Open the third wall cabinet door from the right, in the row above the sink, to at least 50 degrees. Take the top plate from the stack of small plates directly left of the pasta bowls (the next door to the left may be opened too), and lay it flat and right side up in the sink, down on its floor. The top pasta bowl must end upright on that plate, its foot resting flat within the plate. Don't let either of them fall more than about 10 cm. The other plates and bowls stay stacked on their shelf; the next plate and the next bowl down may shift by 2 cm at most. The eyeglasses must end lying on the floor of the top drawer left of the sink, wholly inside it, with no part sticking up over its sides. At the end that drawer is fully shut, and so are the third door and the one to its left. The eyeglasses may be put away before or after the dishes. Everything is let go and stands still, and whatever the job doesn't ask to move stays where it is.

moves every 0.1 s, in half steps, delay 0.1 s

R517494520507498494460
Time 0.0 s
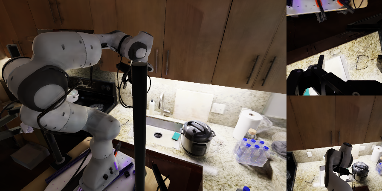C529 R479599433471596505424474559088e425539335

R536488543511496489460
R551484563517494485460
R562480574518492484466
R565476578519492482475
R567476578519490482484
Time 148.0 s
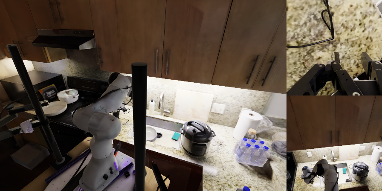C529 R433738523503600494553494415042e470594451

R551508585511478505500
R548506581509482504500
R533504566507488503500
R526502561507490503500
R521500557507492503500
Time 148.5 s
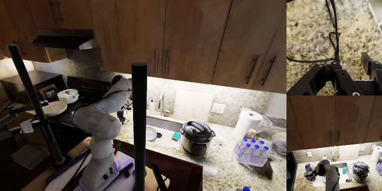C529 R441740530501600497562497422042e473599450

R522498555507492503500
R521496552507494503500
R520496550506494502500
R519496547506494501500
R519496547506496501500
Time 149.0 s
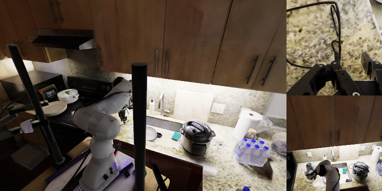C529 R444740534500600497566498425042e474602450

R520498545508496501500
R515496541506498501500
R512496538506498501500
R507494534506500501500
R506492533506500501500
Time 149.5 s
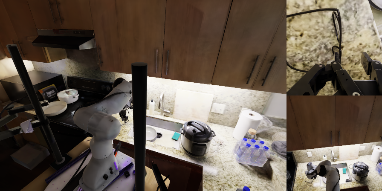C529 R446741535500600498568498427042e474603450

R506492531
R506492531
R506494527
R503498519
R500500511
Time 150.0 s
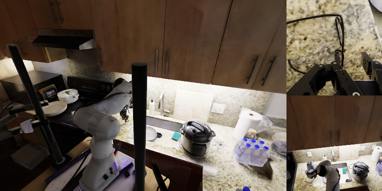C529 R447740539500600500568500427042e474604450

R498502506
R497502503
hold
hold
hold
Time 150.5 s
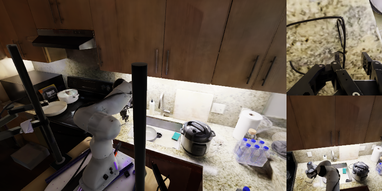C529 R446740539500600500568500427042e474605450

hold
hold
hold
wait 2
R500524500
R495542502500496500500
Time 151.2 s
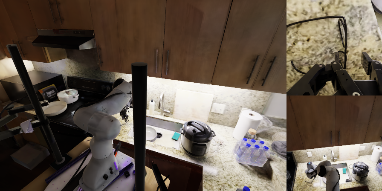C529 R446740540500600501568501427042e473605451

R492544503
R491550505
R492548508
R496542509
R499538508
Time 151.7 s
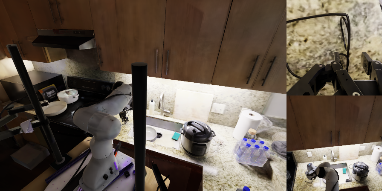C529 R445748539499600500569501428042e471611451

R499532508
R501528507
R501520507
R502518505
R502518505e483512504
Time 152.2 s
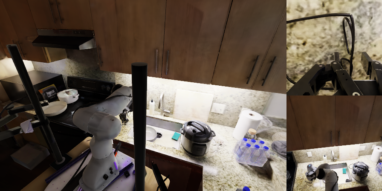C529 R444753540499600500569501428042e469616452

R501522503e481514505
R501518503
R499514502
R499508502
R502506501
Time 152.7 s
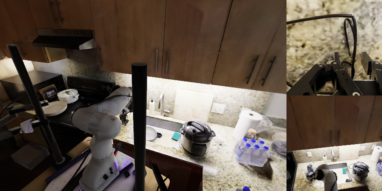C529 R444755540499600501569501428042e468617452

R502504501
R502504501
R500504500
hold
hold
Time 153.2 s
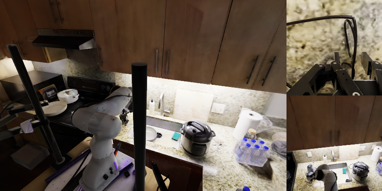C529 R445755540499600501569501428042e467618452

hold
hold
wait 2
R501500498500498500460
R501500498500498500460
R501500498500500500461
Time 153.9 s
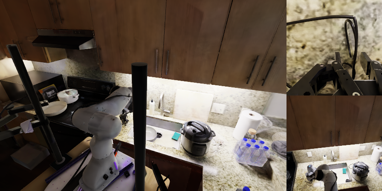C529 R445756540500600501570501428035e467618452

R501500498500500500470
R501500498500500500479
R501500498498500499483
R500500496498500499483
R500500496498500499483
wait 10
R500482496
R500464496
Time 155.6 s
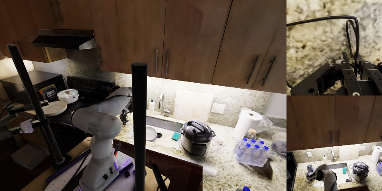C529 R445755540500600501570501428017e467617452

R493436491
R487412484
R483400478
R481398472499502502486
R488422473501502503487
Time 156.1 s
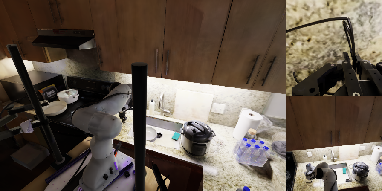C529 R442745540501600500571499429011e468609452

R494446478501502503489
R498466484503504503489
R500476489503504503489
R500480496505504504490
R500480500505504504490
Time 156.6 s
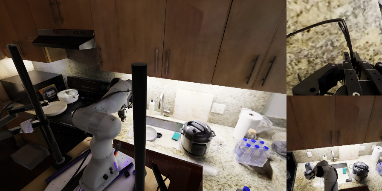C529 R442741537502600498571497429011e469602452

R500480504505502504490
R499484506505500504490
R498492506
R497500503
R497504503
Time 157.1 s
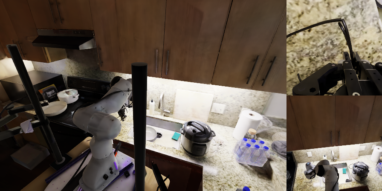C529 R442738537500600500570500428011e471600451

R498504504
R500504504
R500504504
R500504504
R500504504
R500504504
R500504504
R500504504
R500504504
R500504504
R500504504
R500504504
R499502502
R499502502
